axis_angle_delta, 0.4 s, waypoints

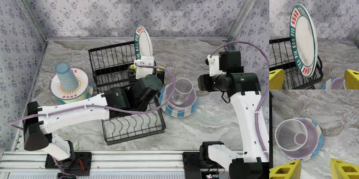R 257 -285 257, 55 7 -83, 13 -99 0, 35. L 264 -41 345, 95 -20 -24, -18 -98 9, 73. Camera -186 3 947, 51 1 -86, 0 -100 -1

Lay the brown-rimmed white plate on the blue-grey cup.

right position: 0.0 0.0 0.0; rotation: -0.74 -0.18 0.65 0.1; gripper: 3.5
left position: 6.1 -1.9 -1.6; rotation: -0.85 0.01 0.52 0.8; gripper: 3.6
